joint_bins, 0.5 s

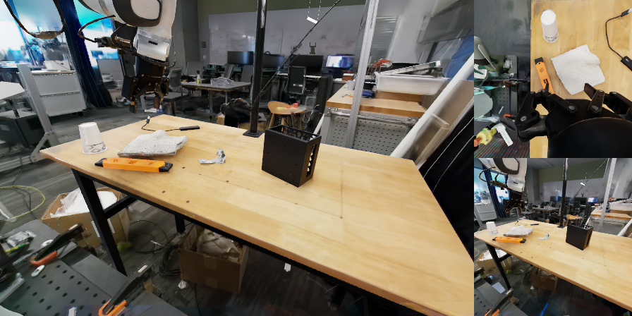R joints 2 -1 11 -127 21 123 87, 493 178 162, -8 29 -95, 100 6 -6, 88. Camera 68 -374 322, 79 42 -44, 48 -88 3

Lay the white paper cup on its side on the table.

137 131 136 125 154 135 119 255
